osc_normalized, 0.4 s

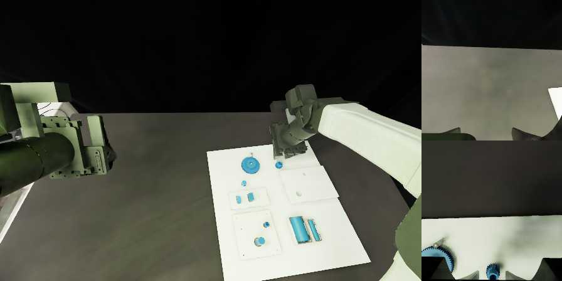R 412 -232 50, 30 1 -95, 4 -100 0, 36. L 333 245 234, 74 -1 -67, -1 -100 0, 72. Camera 142 13 564, 56 -3 -83, -5 -100 0

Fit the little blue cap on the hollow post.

[-0.002, 0.000, -0.005, 0.004, 0.006, 0.000, 0.05, 0.000, 0.000, 0.000, 0.000, 0.000, 0.000, -0.95]
